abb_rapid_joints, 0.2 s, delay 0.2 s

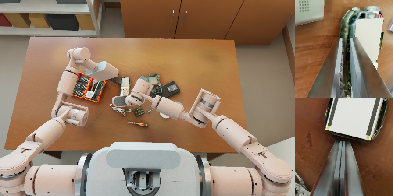R joints -39 115 24 -50 23 72 57, 446 120 21, 37 24 -90, 21 -96 -17, 0. L joints -132 -100 99 -54 -34 89 -14, 554 152 25, -2 -58 -81, -3 -81 58, 5. Camera -28 -7 1246, 37 0 -93, 1 -100 1
T_ROB_R: MoveAbsJ [-38.6,114.6,24.2,-50.2,23.3,71.8,56.6], vmax, fine, tool0;
T_ROB_R: g_MoveTo 0.0;
T_ROB_L: MoveAbsJ [-132.4,-100.2,99.5,-53.6,-33.9,88.9,-13.7], vmax, fine, tool0;
T_ROB_L: g_MoveTo 5.3;

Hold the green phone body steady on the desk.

T_ROB_R: MoveAbsJ [-38.6,114.6,24.1,-50.5,22.9,71.9,56.8], vmax, fine, tool0;
T_ROB_L: MoveAbsJ [-132.6,-99.4,100.8,-52.2,-35.3,87.6,-13.6], vmax, fine, tool0;
T_ROB_L: g_MoveTo 4.5;
